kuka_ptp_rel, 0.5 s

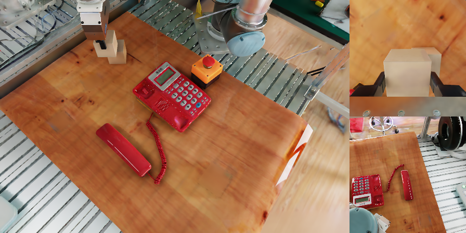R joints -42 -94 106 -102 -90 9, 410 -213 129, 0 0 -100, -76 -65 0, 60. Camera 731 300 653, -40 -28 -87, -62 78 3

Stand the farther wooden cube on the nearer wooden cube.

PTP_REL {A1 -0.19, A2 -0.20, A3 0.21, A4 -0.02, A5 -0.02, A6 -0.44}
GRIP(45.1)
